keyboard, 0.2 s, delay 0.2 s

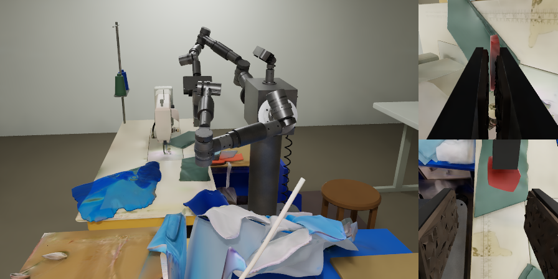R -51 473 1794, 7 71 -71, -99 -1 -11, 38. L -59 524 1707, -6 70 72, 6 72 -69, 3. Camera 951, 0 34 94, 100 0 0

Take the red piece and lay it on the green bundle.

R> x1 L> a2 f42 s42 x3
